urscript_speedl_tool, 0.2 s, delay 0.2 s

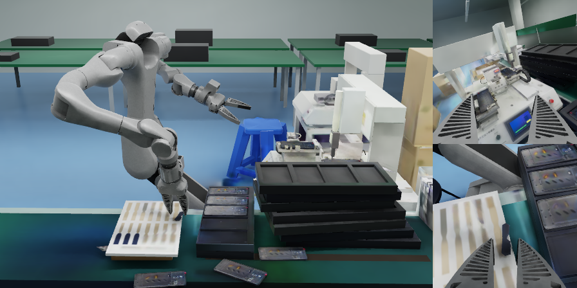R -143 844 1583, 8 94 33, 97 0 -24, 48. L 123 615 2071, 88 35 -32, -42 27 -87, 119. Camera 922, 0 34 94, 100 0 0

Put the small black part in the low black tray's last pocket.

speedl(in_tool([-0.001, 0.001, 0.004, -0.01, 0.01, 0.00]), a=5) # right
rq_move(152) # right
speedl(in_tool([0.000, 0.000, 0.000, 0.00, 0.00, 0.00]), a=5) # left
rq_move(2) # left
